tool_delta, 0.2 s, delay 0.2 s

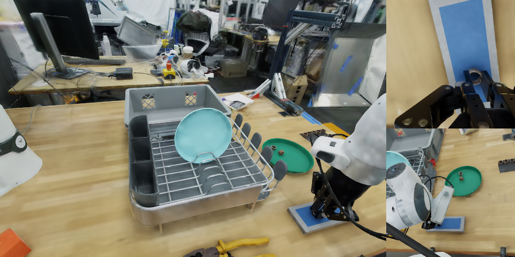R 354 448 275, -1 100 3, 4 3 -100, 18. Camera 480, 3 58 81, 100 -5 0

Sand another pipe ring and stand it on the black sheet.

R479508502496501504482
